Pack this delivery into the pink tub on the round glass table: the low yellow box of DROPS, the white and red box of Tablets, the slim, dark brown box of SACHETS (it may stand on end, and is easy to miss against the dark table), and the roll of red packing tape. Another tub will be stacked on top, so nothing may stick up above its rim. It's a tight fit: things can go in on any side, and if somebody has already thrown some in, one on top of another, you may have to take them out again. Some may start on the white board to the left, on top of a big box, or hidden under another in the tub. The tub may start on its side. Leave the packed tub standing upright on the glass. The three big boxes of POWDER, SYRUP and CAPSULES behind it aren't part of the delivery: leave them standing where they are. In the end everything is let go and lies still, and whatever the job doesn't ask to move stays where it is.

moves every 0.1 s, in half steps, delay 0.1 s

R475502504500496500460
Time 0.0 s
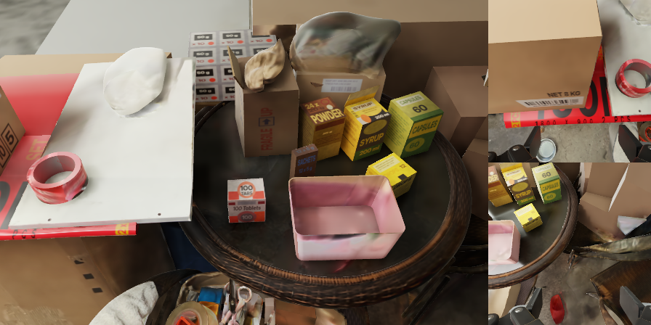C547 R640605344503589546600498498087 L367600349497587549600503500088

R451504506502492501460
R410508510503486502460
R379510514503480502490
R343512519505476504468
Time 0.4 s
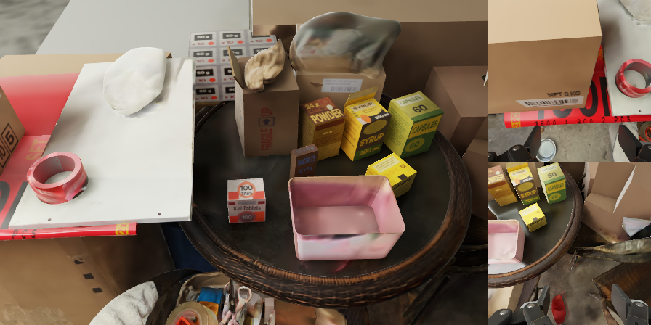C547 R633606345500589546600499502057 L367600349497587549600503500088

R318514523506470505484
R299516524505468506493
R289518524505466506493
R284518525505464506500
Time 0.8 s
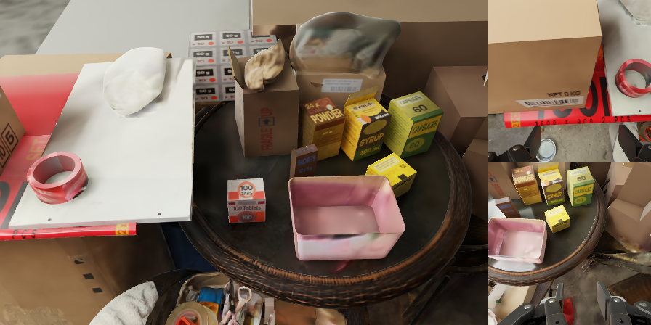C547 R611608348493588548599501514040 L367600349497587549600503500088

R282518524505464506500
R279518524507464508500
R279518524507462508500
R278520523508462506500
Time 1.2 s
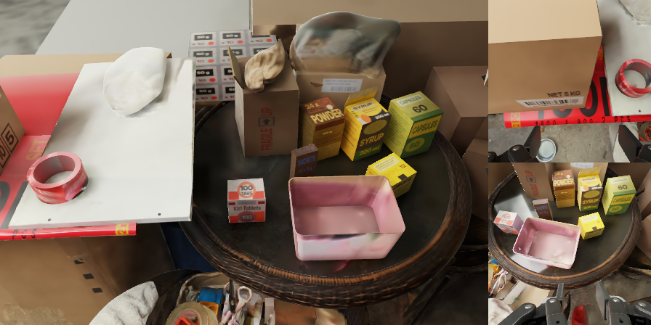C547 R588609351484586548596503527040 L367600349497587549600503500088

R279520524508462506500
R278518523508462506500
R279516524507462508500
R278516523507462508500
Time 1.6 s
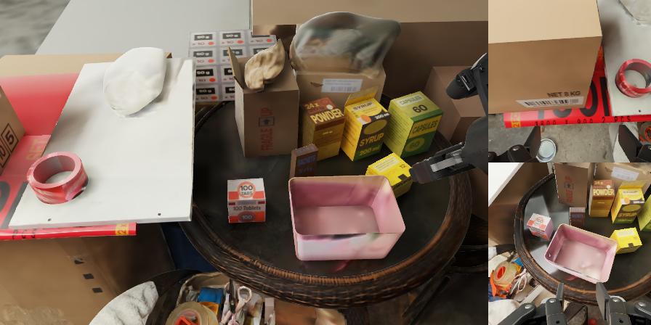C547 R562612354475584547591504542040 L367600349497587549600503500088

R278516523507462508500
R278516523507460508500
R278516523507460508500
R279516524507460508500
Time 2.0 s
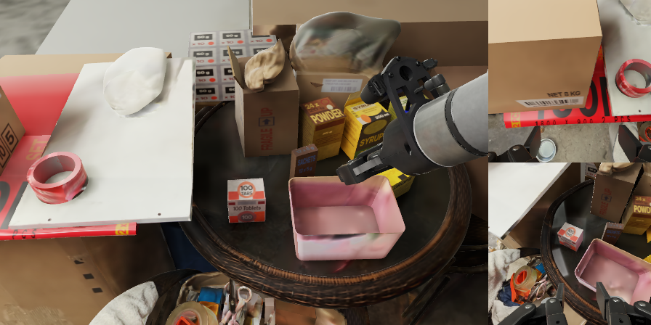C547 R535614357465582545583505556040 L367600349497587549600503500088

R279516524507460508500
R279518524508462506500
R279518524508462506500
R279518524508462506500
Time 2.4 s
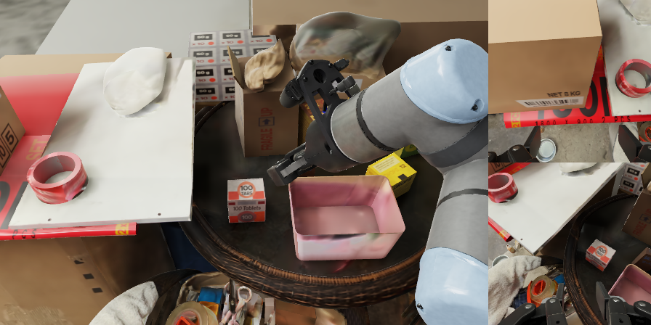C547 R509616360455580540572506569040 L367600349497587549600503500088

R279518524507462508500
R278518523507462508500
R278518523507462508500
R278518523507462508500
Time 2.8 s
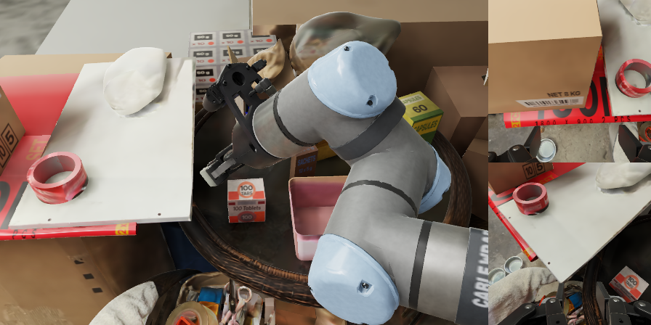C547 R479619363447577534559505581040 L367600349497587549600503500088

R279518524507462508500
R279518524505462506500
R279518524505462506500
R279518524506462505500
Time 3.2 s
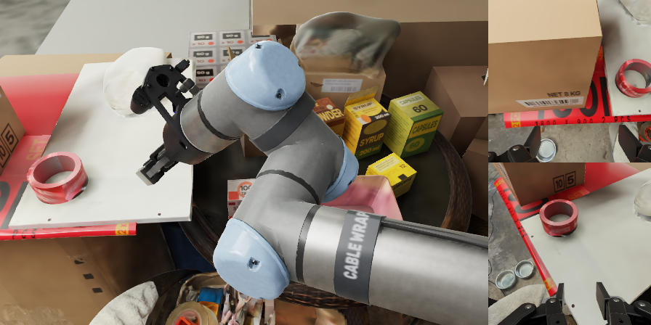C547 R456620366440575528547505588040 L367600349497587549600503500088

R282520524506464505500
R296520522506466505500
R313518519506470505500
R341516515504474505500
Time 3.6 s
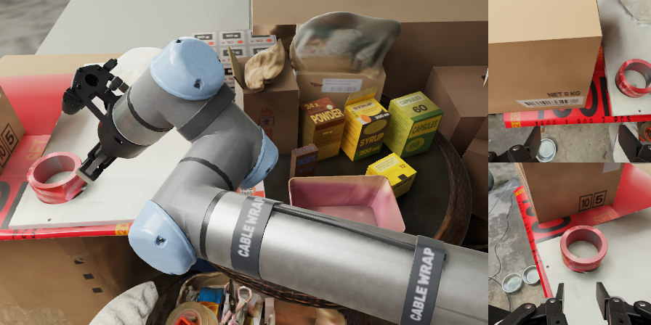C547 R427623370435573520532503595040 L367600349497587549600503500088

R366514512504478505500
R407510507503484502500
R442508504502490501500
R469506502
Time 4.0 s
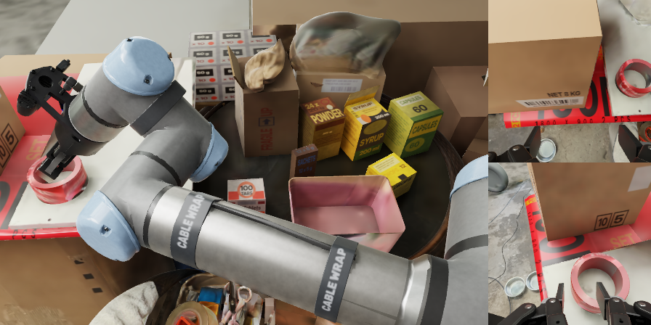C547 R413624371432572515524502597040 L367600349497587549600503500088

R483504500
R491502498
R496502499
hold
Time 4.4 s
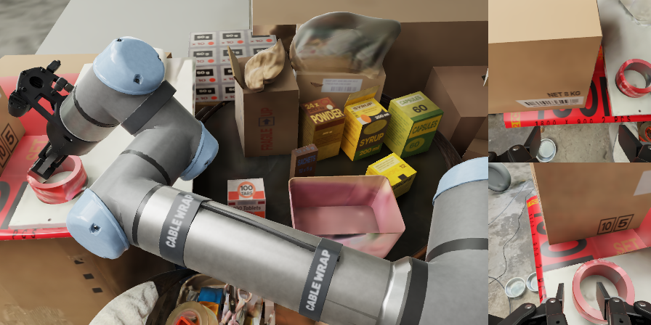C547 R410624371432572515523502597040 L367600349497587549600503500088

hold
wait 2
R492516501
R483532502499502502500
R472550504499504502500
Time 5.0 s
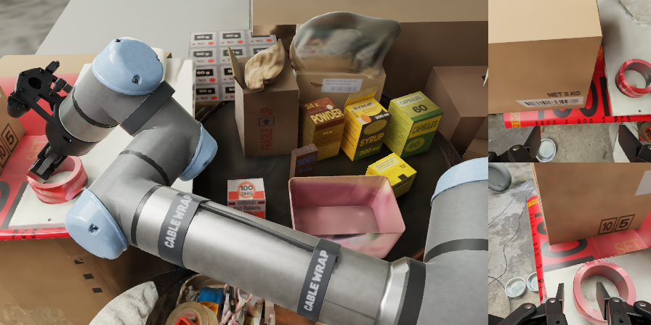C547 R410625371432572514522502597040 L367600349497587549600503500088

R466564505498506503500
R465568506
R467570508
R472562507
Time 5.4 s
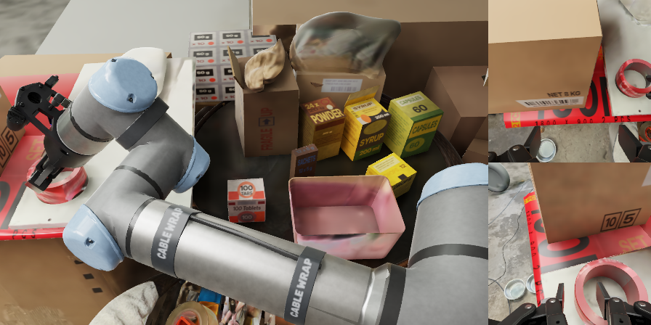C547 R406632371431571515524503597040 L367600349497587549600503500088

R478554506
R481544506
R484536505
R489524504
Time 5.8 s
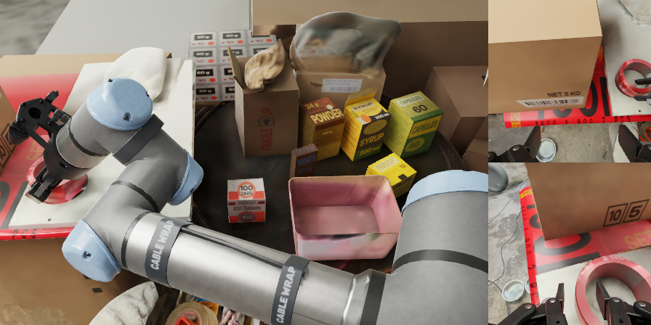C547 R403639372431571515525503597040 L367600349497587549600503500088

R493516502
R496508502500500500460
R499502502500500500460
R499500502500500500460
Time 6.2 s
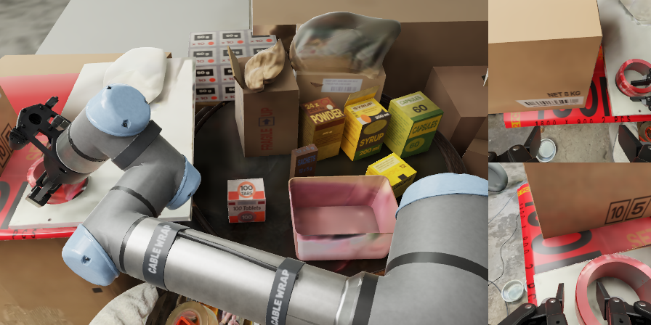C547 R402642372431571515525503597040 L367600349497587549600503500088

hold
R499500502500500500475
R500500500500500500482
R502500501500500500482
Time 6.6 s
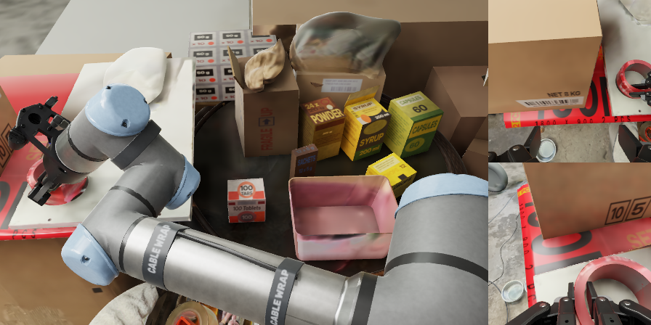C547 R402641372431571515525503597018 L367600349497587549600503500088

R502500501500500500483
R500478500
R500458500
R526424502495504496490
R550394503489506494490
R602404507477512488490
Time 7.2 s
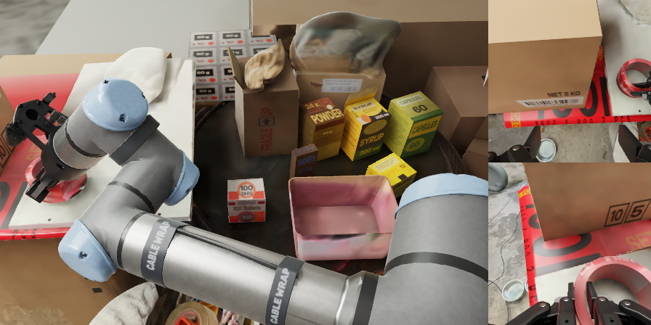C547 R403638372432572515525504597018 L367600349497587549600503500088

R648420509466518482490
R684450511455524476490
R706476512449528472490
R717488511446530469490
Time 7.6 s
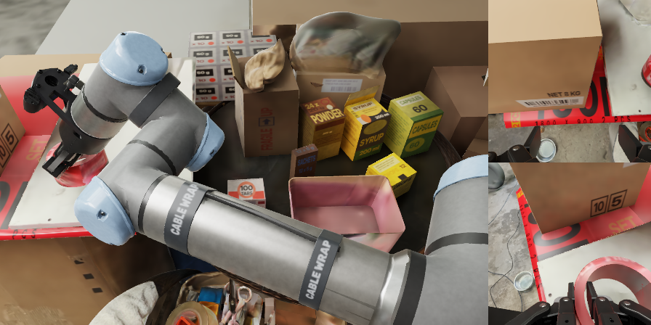C547 R421629374439579508533516593018 L367600349497587549600503500088

R723494510443530470490
R726498509441530468490
R726498509441532468490
R726500509440532467490
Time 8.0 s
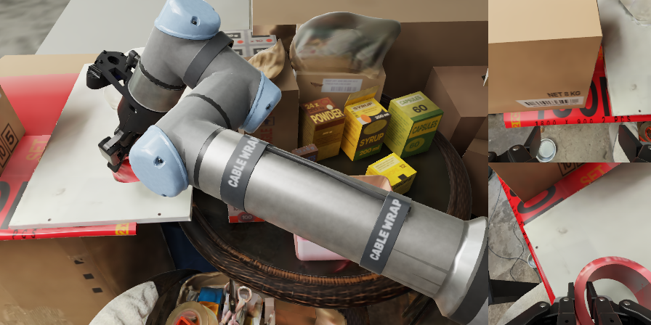C547 R448629375451587495547531582018 L367600349497587549600503500088

R726500509440532467490
R726498509438534466490
R724498508438534466490
R724498508438534466490
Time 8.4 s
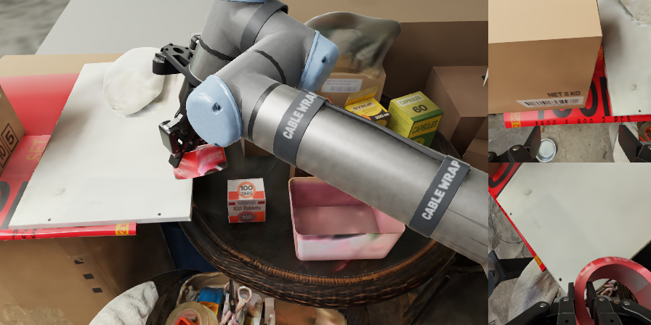C547 R475630377462590478563542565018 L367600349497587549600503500088

R724498508438534466490
R724494508440532467490
R724494508440532467490
R723494510440532467490
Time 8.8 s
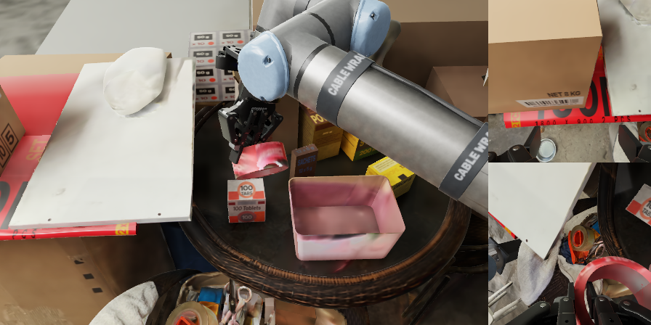C547 R498630378470588462575546547018 L367600349497587549600503500088

R723496510441532468490
R720500510441530468490
R720500510443530470490
R711524509446528472490
